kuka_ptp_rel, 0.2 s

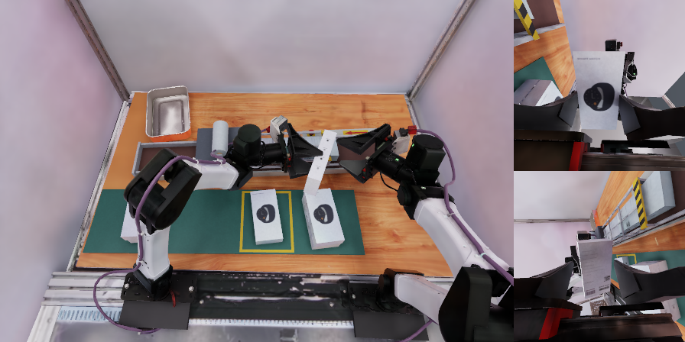R joints -2 66 37 10 -41 69, 328 -179 219, 72 64 -27, -12 -26 -96, 85. L joints -37 113 60 52 43 -90, 310 -106 202, 18 -98 -2, 2 -1 100, 79. Camera -111 20 855, 50 4 -86, 5 -100 -2

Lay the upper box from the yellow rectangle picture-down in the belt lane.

R: PTP_REL {A1 3.10, A2 1.14, A3 -1.45, A4 2.36, A5 3.02, A6 1.39}
R: GRIP(85.8)
L: GRIP(67.1)
